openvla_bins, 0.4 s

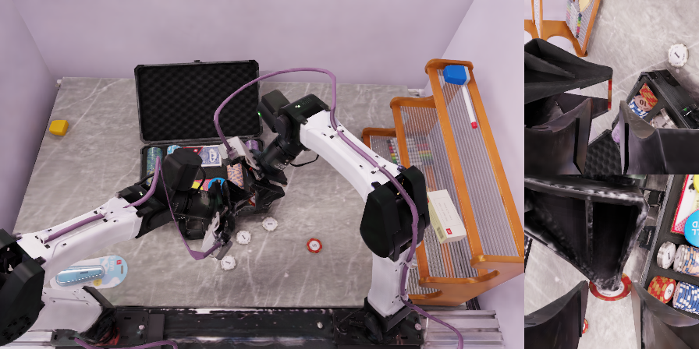R -17 48 888, -63 66 42, -34 -71 62, 39. L -36 57 877, 86 21 46, -46 70 55, 24. Camera 953, 5 -52 -86

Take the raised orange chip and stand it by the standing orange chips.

128 128 128 128 128 128 77 131 129 129 128 128 129 58
